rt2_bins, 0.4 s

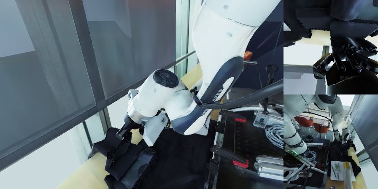R 682 258 131, 61 2 -79, -10 99 -6, 30. Camera 318 568 515, 56 -72 -41, -81 -58 -9

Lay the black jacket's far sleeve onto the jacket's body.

0 106 128 119 129 123 128 255
